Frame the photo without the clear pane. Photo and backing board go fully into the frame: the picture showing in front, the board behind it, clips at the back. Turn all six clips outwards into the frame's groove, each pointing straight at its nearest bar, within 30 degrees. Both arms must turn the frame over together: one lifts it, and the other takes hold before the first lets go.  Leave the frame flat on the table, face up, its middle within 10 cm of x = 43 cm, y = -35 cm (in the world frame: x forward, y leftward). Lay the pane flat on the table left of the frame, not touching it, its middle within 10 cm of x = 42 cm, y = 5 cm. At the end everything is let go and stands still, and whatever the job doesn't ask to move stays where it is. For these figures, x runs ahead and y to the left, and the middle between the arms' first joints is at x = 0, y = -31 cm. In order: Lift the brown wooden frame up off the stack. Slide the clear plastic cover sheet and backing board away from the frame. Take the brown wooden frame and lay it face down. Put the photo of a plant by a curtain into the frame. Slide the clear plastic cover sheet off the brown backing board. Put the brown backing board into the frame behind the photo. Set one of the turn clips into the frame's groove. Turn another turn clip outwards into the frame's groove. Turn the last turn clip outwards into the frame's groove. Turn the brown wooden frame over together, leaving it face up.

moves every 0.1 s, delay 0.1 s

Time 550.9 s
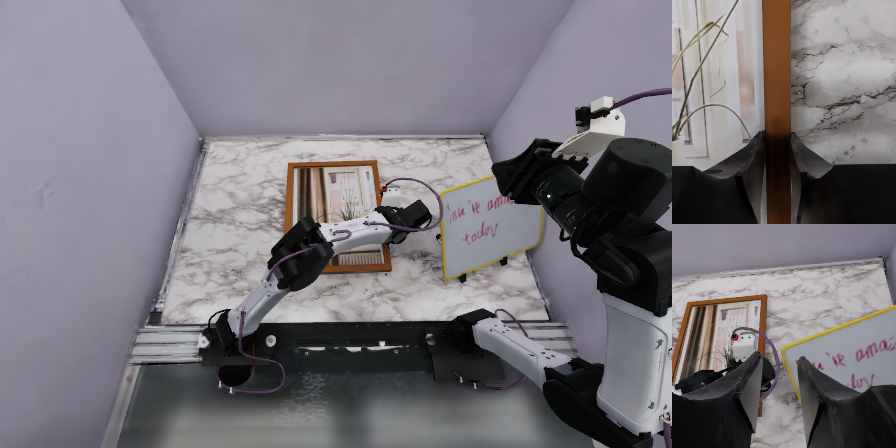C560 R578602339492527596598517503031 L540709363499574567600497505033

L502499499
L504499499
L505499499499501497500
L505498499499501497500
L505497499499501497500
L505493499499501497500
L505490499499501497500
L505482499499501497500
L506473499499501497500
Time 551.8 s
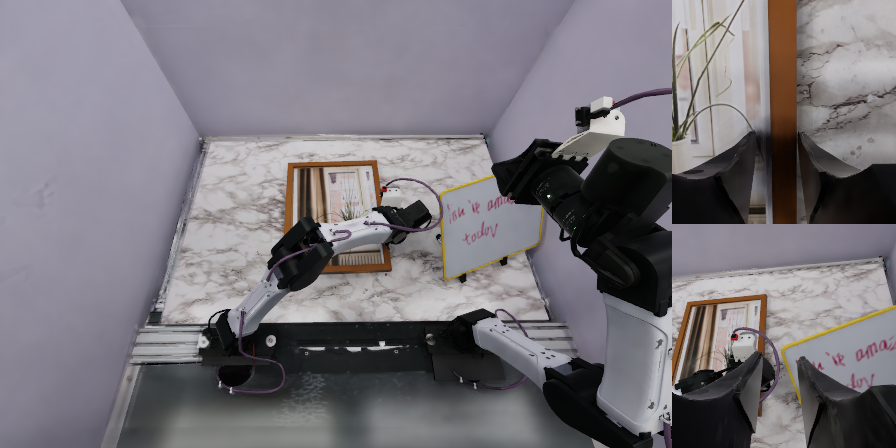C560 R578602339492527596598517503031 L539709363498574567600499504035

L505459500500501496500
L503447501501500496500
L494440499501500496500
L488435496502500496500
L472438492503500497500
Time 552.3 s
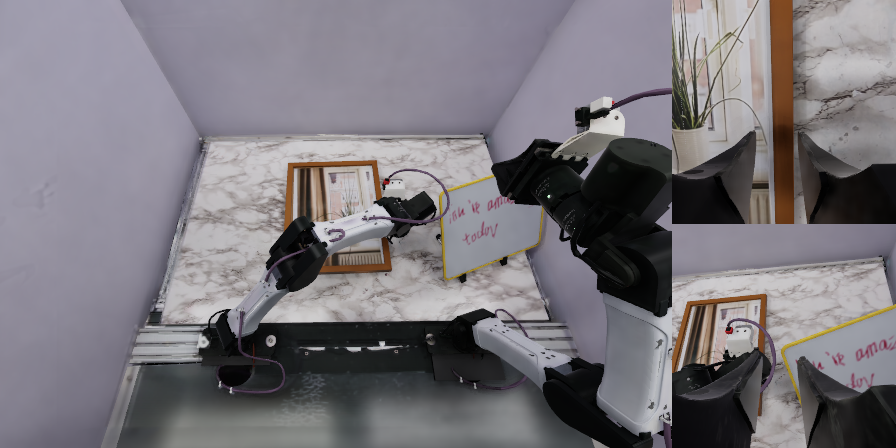C560 R578602339492527596598517503031 L539699362497575566600500504035

L459443490505500497500
L452457489505500498500
L451467491506499499500
L463474498507499498500
L466478499508499498500
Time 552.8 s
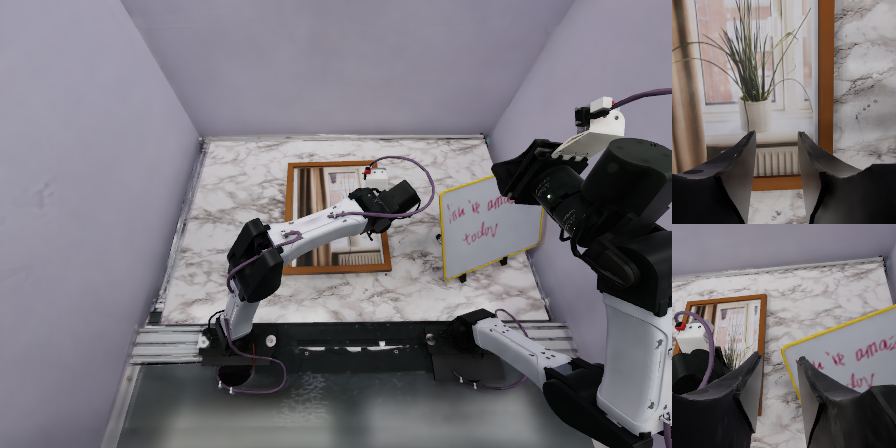C560 R578602339492527596598517503031 L522680356499573568600499503035

L465478499509499499500
L465477499509499499500
L464472500510498498500
L464471500510498498500
L464475500509498498500
